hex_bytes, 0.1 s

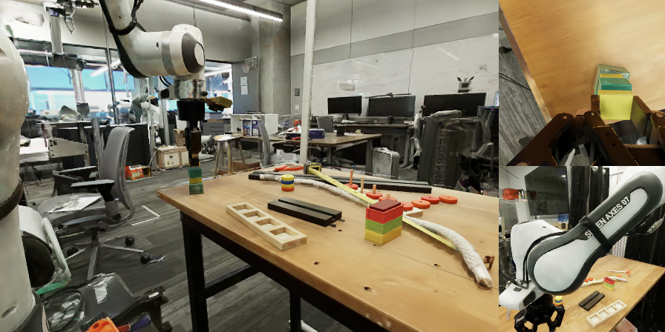R -159 137 757, 0 100 0, 35 0 -94, 32. Camera 227, -1 20 98, 100 3 0

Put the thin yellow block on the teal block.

7FA7FC806800800800FFF
